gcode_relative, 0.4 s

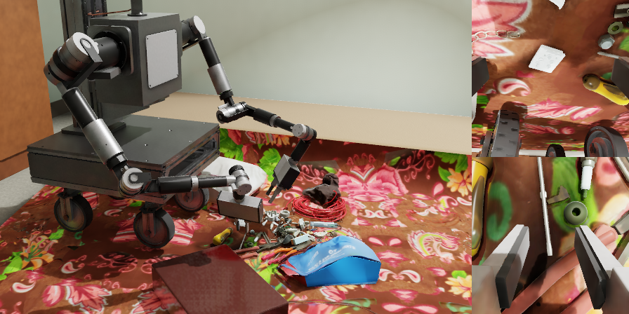R 403 -43 84, -7 41 -91, 100 2 -7, 27. L 439 181 121, -46 -21 -86, 41 -91 0, 67. Camera 944 -1618 967, -32 88 -34, 94 34 0

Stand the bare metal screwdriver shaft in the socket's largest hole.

T1 G91 G1 X-8.3 Y16.4 Z-35.3 A1.5 B-3.2 C6.5 S26.3
T2 G91 G1 X0.0 Y0.0 Z0.0 A0.0 B0.0 C0.0 S67.1
